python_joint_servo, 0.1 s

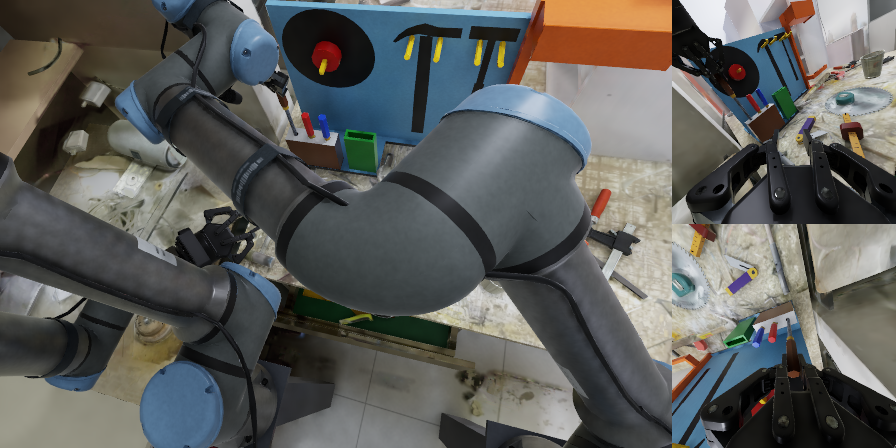R joints -31 -138 -50 -77 71 -102, 619 330 696, 32 -11 -94, 35 94 1, 19. L joints -6 -115 -149 -73 34 185, 364 348 559, 77 -60 -23, -63 -65 -42, 39. Camera 97 -13 1296, 35 22 -91, 23 -96 -14
right.servo_j([-0.548, -2.417, -0.878, -1.345, 1.237, -1.779])
right.gripper.move(0.019)
left.servo_j([-0.107, -2.006, -2.598, -1.267, 0.590, 3.224])
left.gripper.move(0.039)

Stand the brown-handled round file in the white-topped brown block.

right.servo_j([-0.548, -2.421, -0.886, -1.334, 1.236, -1.780])
right.gripper.move(0.000)
